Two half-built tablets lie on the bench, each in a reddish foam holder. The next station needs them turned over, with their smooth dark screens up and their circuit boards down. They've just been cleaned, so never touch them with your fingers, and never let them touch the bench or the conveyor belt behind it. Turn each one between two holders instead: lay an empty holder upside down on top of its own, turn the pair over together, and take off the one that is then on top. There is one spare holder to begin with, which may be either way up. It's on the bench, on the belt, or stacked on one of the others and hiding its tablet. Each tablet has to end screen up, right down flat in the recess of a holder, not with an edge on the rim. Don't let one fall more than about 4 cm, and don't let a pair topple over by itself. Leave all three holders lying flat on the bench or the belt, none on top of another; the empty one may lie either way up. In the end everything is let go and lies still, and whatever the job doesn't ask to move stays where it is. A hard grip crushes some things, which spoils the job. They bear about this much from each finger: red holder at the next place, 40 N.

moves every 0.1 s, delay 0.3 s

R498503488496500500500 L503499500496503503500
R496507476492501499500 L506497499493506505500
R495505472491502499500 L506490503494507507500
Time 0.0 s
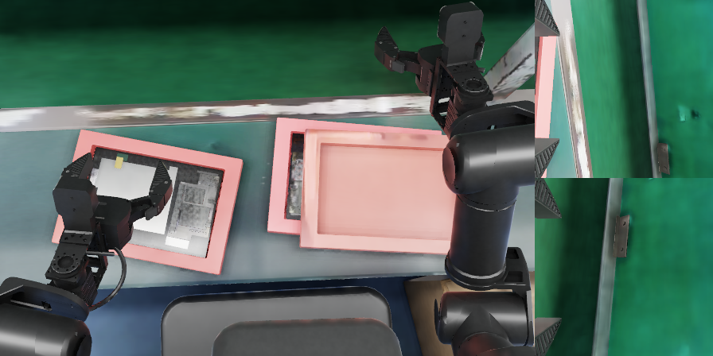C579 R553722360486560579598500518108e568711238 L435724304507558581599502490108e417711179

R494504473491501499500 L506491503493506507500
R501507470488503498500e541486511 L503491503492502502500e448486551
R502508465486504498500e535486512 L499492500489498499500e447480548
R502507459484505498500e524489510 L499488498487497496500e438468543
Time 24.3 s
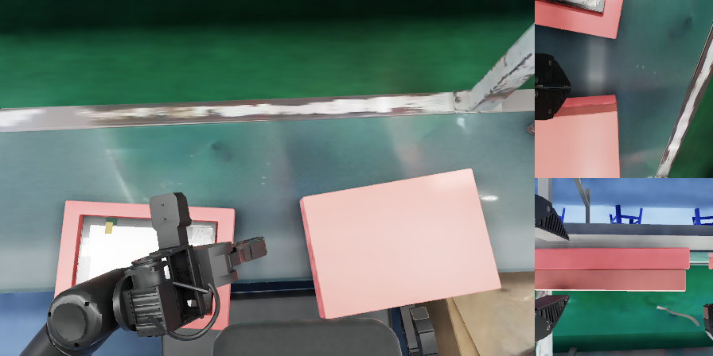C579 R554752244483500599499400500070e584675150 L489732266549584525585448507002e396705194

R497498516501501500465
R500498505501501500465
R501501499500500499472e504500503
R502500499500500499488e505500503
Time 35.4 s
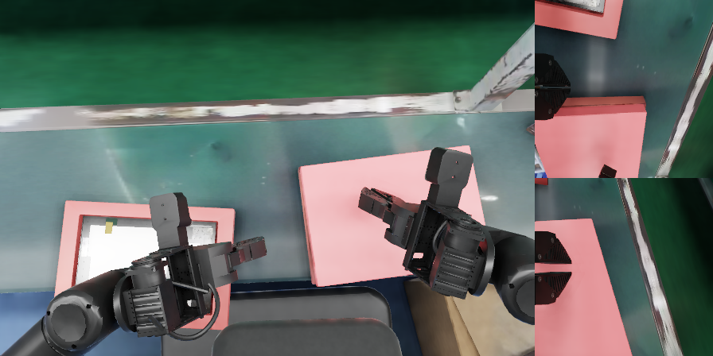C579 R535733288469586540594535497008e628660222 L489732266549584525585448507002e390701198

R555510495492491504500e483433503 L516505509504502498500
R567511493492489509500 L531511517508504497500e519518513
R577512493492491510500 L539514518509506497500e525521516
R577511493492491511500 L539514518509507497500
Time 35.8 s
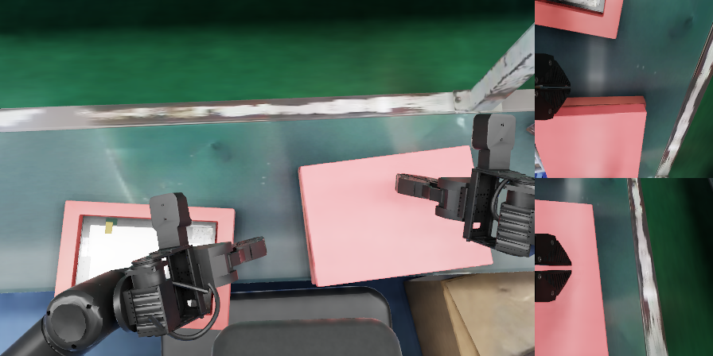C579 R549732292458586529591541511005e628623230 L490732267549583527585448506002e391701199

R574511491492491512500 L523509510505504498500
R573513491491492512500 L506505503
R545511494494496506500e508528501
R517507499e505514497
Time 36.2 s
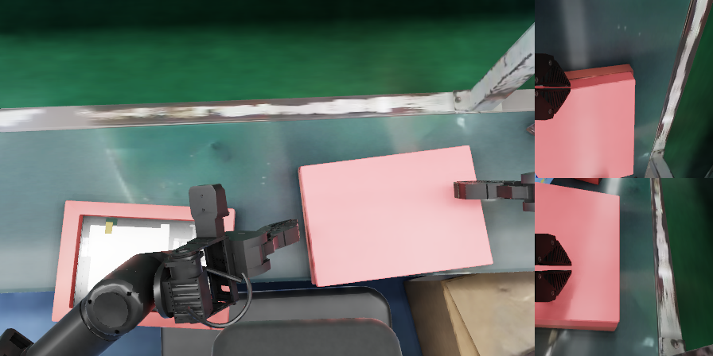C579 R579735288437577509576560522005e626616229 L505737275555577533582444493002e399708204

hold
R501501498
R502502496
R502502497
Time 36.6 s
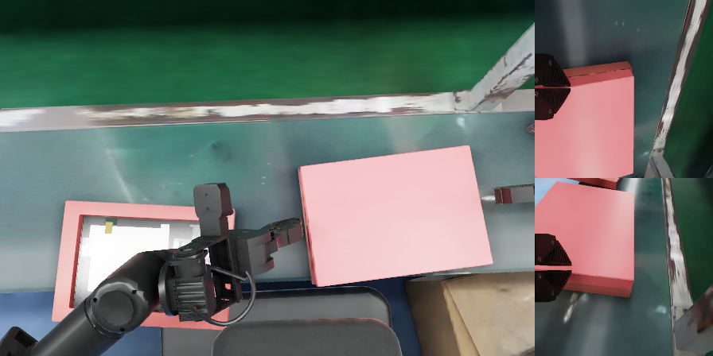C579 R590737287432573504572565522005e628623230 L505737275555577533583444492002e400709204

R501502498
hold
hold
hold
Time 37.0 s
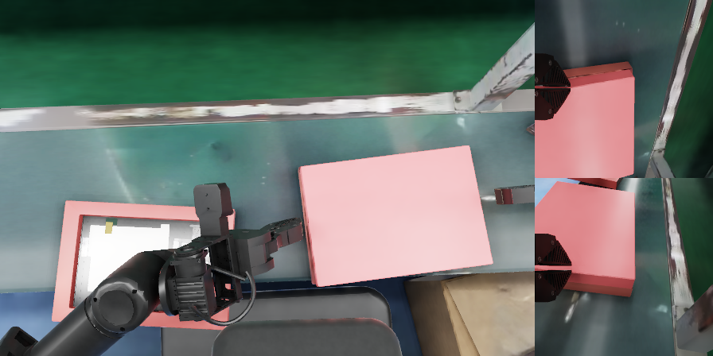C579 R590737287432574503572566522005e628624230 L505737275555577533583444492002e400709204

hold
R500514497 L501513499
R500528494 L502527499
R495528493 L505529497
R491522496 L508523497
R489509500 L510510499
R489500500 L509502499
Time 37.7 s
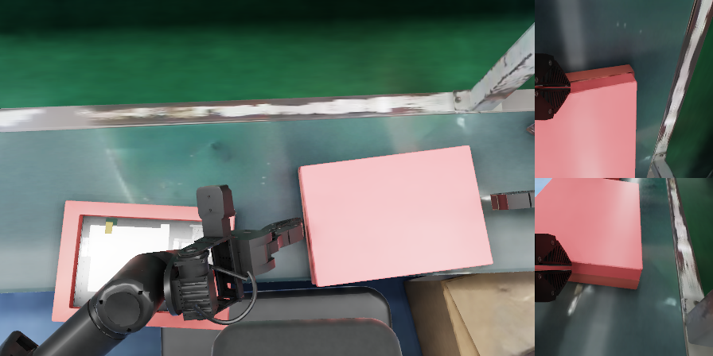C579 R590745284433574503573565521005e629628230 L506745275555577534583444492002e401709202

R493496501 L506498501
R495497500 L503498500
R495498499 L502498499
R495498499 L502498499
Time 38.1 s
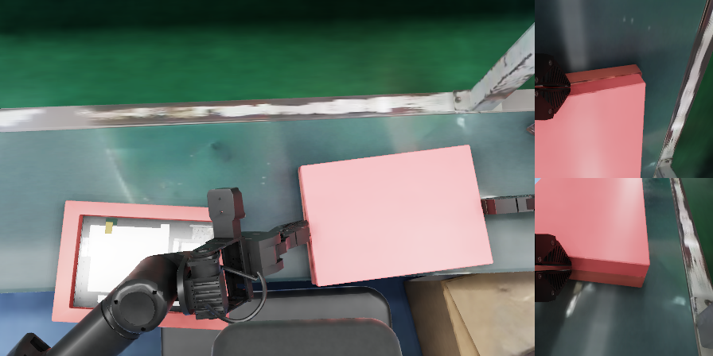C579 R588748284433574503573565521005e630632229 L509747275554577533583445493002e404711202

R495498500 L502498499
R495498500 L502498499
R495498500 L502498499
R495498500 L502498499
R494497500 L503497499
R494496499 L504496499
R491496501 L501496500
R488497502 L498496501
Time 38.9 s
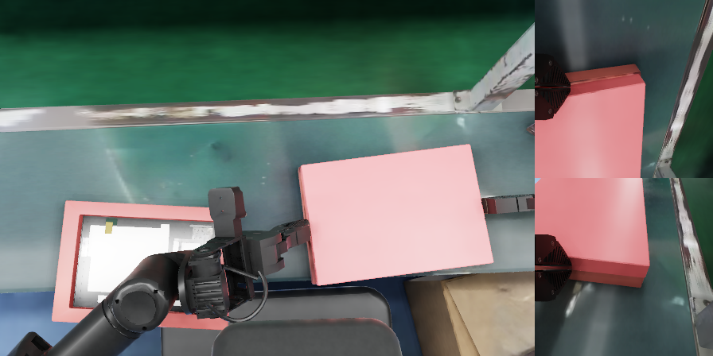C579 R588748284434575503573564521004e630631229 L509747275554577533583445493002e404711202

R488497502 L498497501
R492498500 L501497500
R492489498 L501487499
R491480498 L500478499
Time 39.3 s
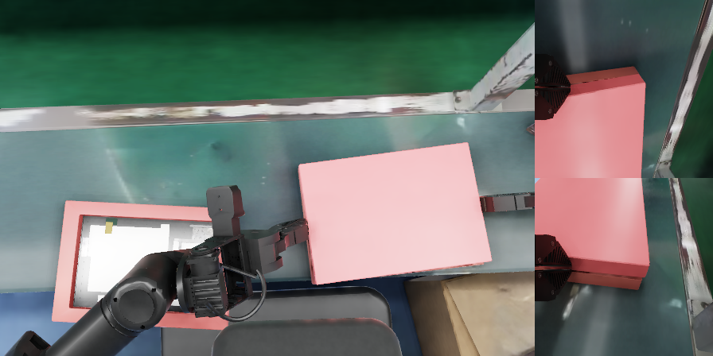C579 R586747285434575503574564522004e629630230 L507747276554578533583445493001e403711203

R468480498501501502500 L477478502501502499505
R446486495500502502500 L454484502501503499505
R432489491500502503500 L440491504
R432491493500502503500 L441492502500503500500
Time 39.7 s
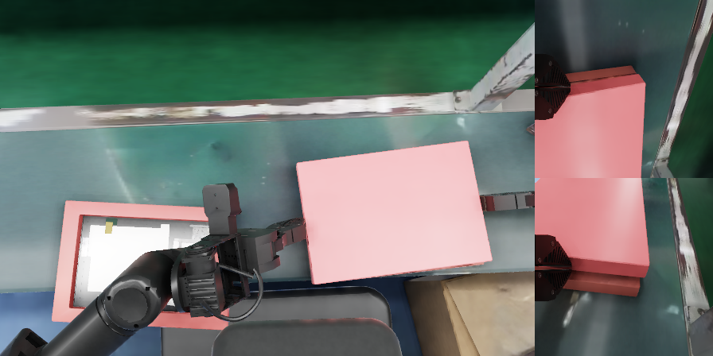C579 R583743285435576505575563521004e629627230 L504742276555577532583444492001e398706203

R431491492500501503500e505520495 L440494501500503500500
R430491492500501503500 L439495501501503500500e464444483
R442491492501501503500 L452498497e479460481
R455492492501501504500 L464499497499501500500
